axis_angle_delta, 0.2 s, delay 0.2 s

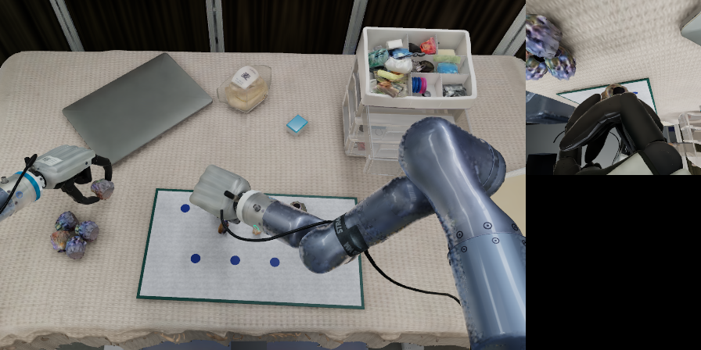R 367 68 78, -10 5 -99, 46 89 0, 28, tips -16 96 113, -31 124 134, -30 80 81, -46 82 72, -61 84 62. L 418 312 67, -25 -62 -75, 92 -39 1, 33, tips 22 97 113, 42 129 131, 35 83 74, 52 79 71, 66 78 58. Camera 9 -4 871, 49 -1 -87, 0 -100 1

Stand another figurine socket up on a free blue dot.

right position: 3.1 -7.6 5.7; rotation: -0.42 -0.90 -0.07 5.7; gripper: 3.7; thumb: 0.0 0.0 0.0; index: 0.0 0.1 0.0; ring: 0.0 0.0 0.0
left position: 0.2 -4.0 2.0; rotation: 0.48 -0.79 -0.37 23.9; gripper: 0.0; thumb: 0.0 0.0 0.0; middle: 0.0 0.0 0.0
